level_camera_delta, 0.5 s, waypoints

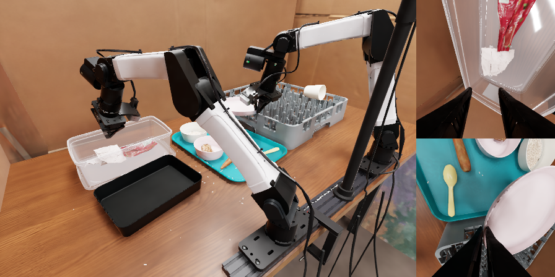R 185 317 760, -17 96 22, -61 -27 75, 4. L -337 329 630, -42 87 26, 56 48 -67, 45. Camera 475, 0 50 87, 100 1 0

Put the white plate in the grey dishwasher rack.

R561495581501509498496 L574476514510475481501
